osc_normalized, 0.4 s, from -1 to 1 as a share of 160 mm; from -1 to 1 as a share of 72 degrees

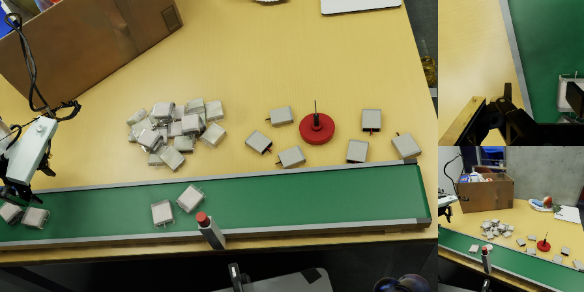R 569 315 95, -2 -1 -100, -95 30 2, 64. Camera 109 -225 871, 53 16 -84, -6 -97 -22

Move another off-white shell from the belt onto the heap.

[-0.159, 0.199, -0.071, 0.000, 0.002, -0.009, -0.46]
